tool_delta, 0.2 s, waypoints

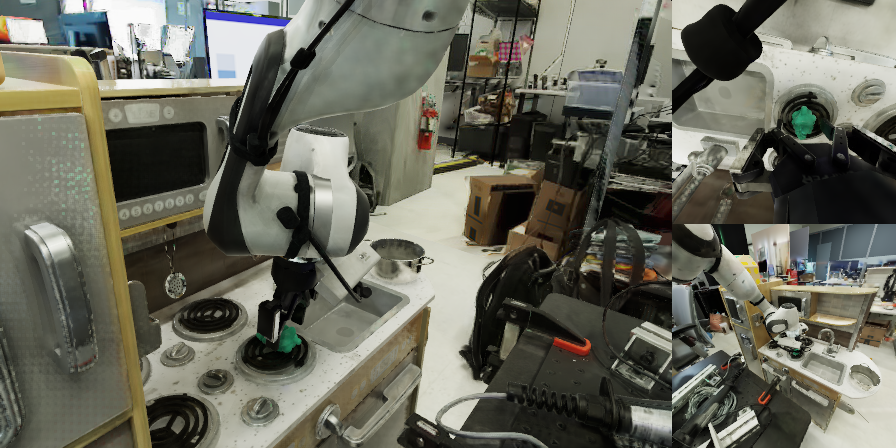R -64 422 598, -14 98 14, -46 6 -89, 66. Camera 533, 2 36 93, 100 -4 0

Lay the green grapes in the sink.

R496503503498499499499
